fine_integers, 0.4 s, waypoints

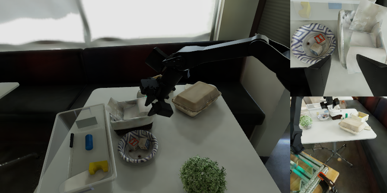R 529 103 129, 43 32 -84, 76 -63 15, 50. Camera 202 478 523, 56 -61 -56, -77 -63 -7
52917,10284,12896,-26179,-12959,-8383,5040

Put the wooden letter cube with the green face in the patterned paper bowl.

56325,3345,19029,-24788,-16458,-10000,5082
